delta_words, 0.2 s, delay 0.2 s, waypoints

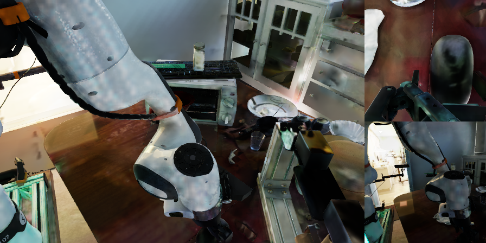R 75 655 379, 16 97 18, 67 2 -74, 74. Camera 678, 0 60 80, 100 0 0

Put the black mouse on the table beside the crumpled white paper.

R right 8 down 6 near 2 tipnear 1 tipright 1 close 53
